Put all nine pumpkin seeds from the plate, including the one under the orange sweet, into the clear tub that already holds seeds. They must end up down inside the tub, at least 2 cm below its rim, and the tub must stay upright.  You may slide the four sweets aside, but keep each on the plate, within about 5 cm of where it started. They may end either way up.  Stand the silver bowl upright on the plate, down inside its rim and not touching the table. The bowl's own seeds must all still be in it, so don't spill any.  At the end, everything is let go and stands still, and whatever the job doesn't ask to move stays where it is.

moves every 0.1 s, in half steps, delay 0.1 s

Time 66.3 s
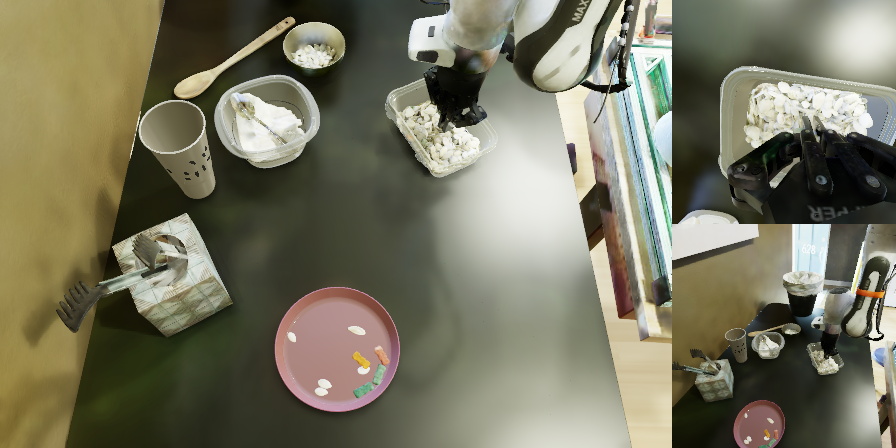C564 R548695394499600501557501418009e596531386

R505500502
R507500501
R506500499
R504498500
hold
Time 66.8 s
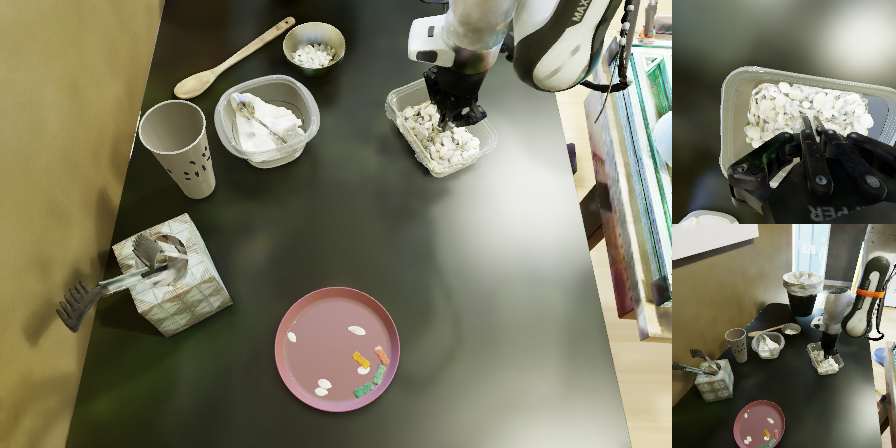C564 R548695394500600501558501418009e596531386

hold
hold
hold
R500498500498500501515
R500496500498500501515
R496452493498510501514
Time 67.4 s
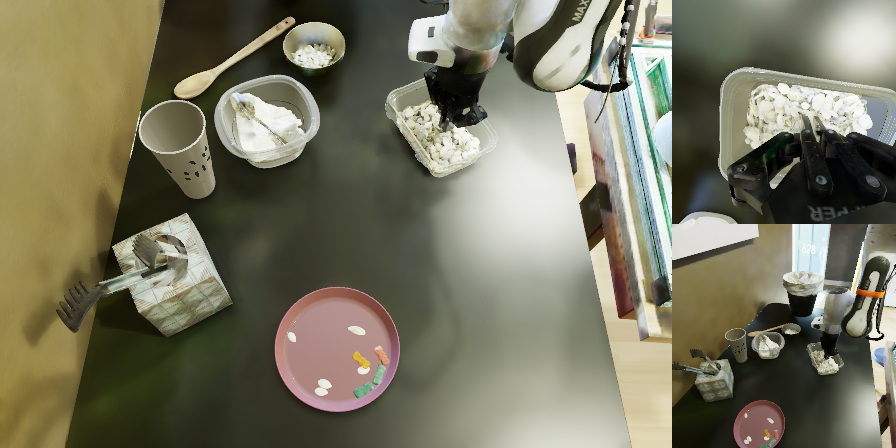C564 R548695394500600501557500418018e598529385

R493408488498522501505
R483398464498528501500
R475400441499530503500
R478420426499528503500
R478454412496526502500
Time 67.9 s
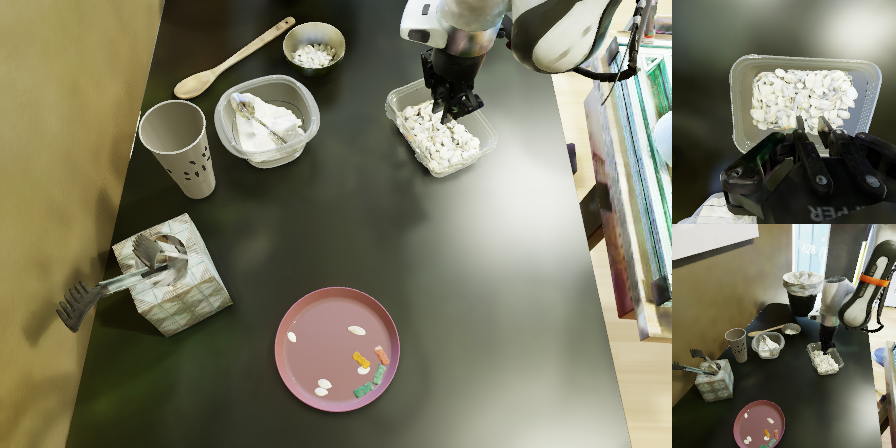C564 R543682389500600501546501411023e606524382

R476480404496526500500
R471496404496528500500
R476502431497520499500
R469506430497520499500
R463510427497522499500
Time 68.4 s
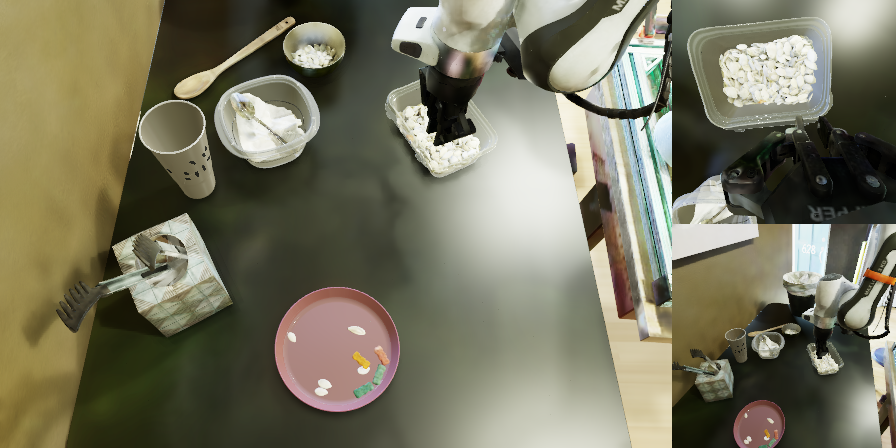C564 R539678374499600500534500406023e608522376

R454516415497526499500
R464518433497520499500
R462522430497520499500
R460526431497522499500
R455528420497524499500
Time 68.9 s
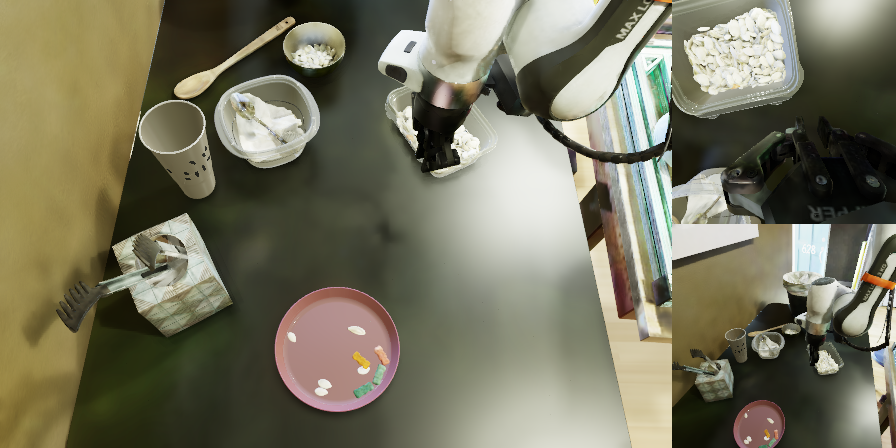C564 R533678362498600499522500403023e605524372

R462526439497518499500
R461528432496520497500
R460530431498522496500
R455532420498526496500
R463528436499520498500
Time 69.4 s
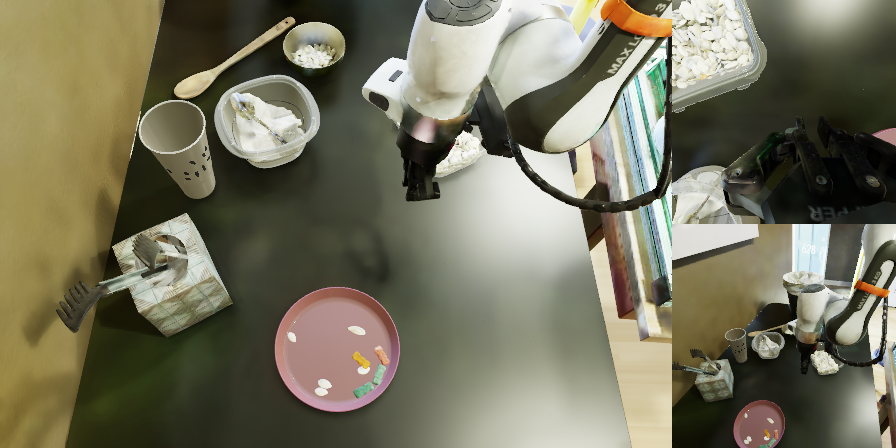C564 R526680348498600499509499400023e600527367

R462532430497520499500
R459532429497522499500
R455534420496524497500
R463530436498520496500
R463532431498520496500
